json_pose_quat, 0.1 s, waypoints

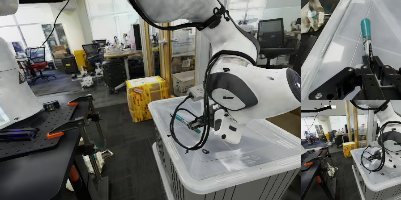R 582 -80 47, -20 72 -66, 97 26 -1, 15. Camera 332 -509 380, 19 89 -41, 96 -25 -9
{"arm": {"position": [0.582, -0.080, 0.047], "rotation": [0.329, -0.555, -0.722, -0.248], "gripper": 0.015}}

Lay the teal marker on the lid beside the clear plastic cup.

{"arm": {"position": [0.598, -0.076, 0.021], "rotation": [0.333, -0.555, -0.717, -0.258], "gripper": 0.000}}
